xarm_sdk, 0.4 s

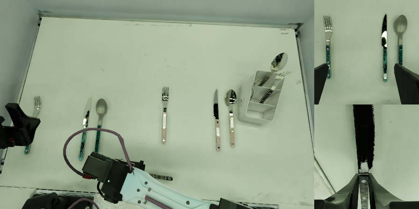R 119 57 43, 1 6 -100, 100 -9 0, 12. L 239 348 268, 74 0 -67, 1 -100 1, 88. Camera 157 -4 749, 28 2 -96, 6 -100 -1
right.set_servo_cartesian([118.9, 57.0, 43.2, 179.8, -3.3, 85.0])
right.set_gripper_position(114)
left.set_servo_cartesian([238.7, 347.9, 268.0, 179.5, -48.0, 0.8])
left.set_gripper_position(846)

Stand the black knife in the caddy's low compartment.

right.set_servo_cartesian([119.6, 59.4, 60.7, 179.6, -4.1, 85.0])
right.set_gripper_position(0)
left.set_servo_cartesian([238.6, 347.9, 267.9, 179.5, -47.9, 0.8])
left.set_gripper_position(848)
